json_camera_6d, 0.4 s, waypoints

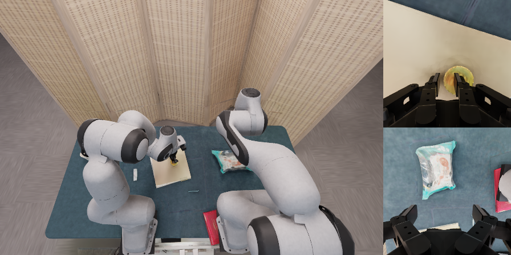R 217 64 973, 0 59 80, 5 80 -59, 85. L -121 201 1218, -1 57 82, 50 71 -49, 23. Camera 1159, 1 -57 -82
{"right": {"position": [0.217, 0.064, 0.973], "rotation": [0.999, -0.036, 0.032, 0.047, 0.803, -0.594], "gripper": 0.085}, "left": {"position": [-0.121, 0.201, 1.218], "rotation": [0.863, -0.412, 0.292, 0.505, 0.710, -0.490], "gripper": 0.023}}

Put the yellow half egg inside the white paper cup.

{"right": {"position": [0.217, 0.064, 0.973], "rotation": [0.999, -0.036, 0.032, 0.047, 0.803, -0.594], "gripper": 0.085}, "left": {"position": [-0.121, 0.200, 1.217], "rotation": [0.864, -0.412, 0.290, 0.503, 0.713, -0.489], "gripper": 0.000}}
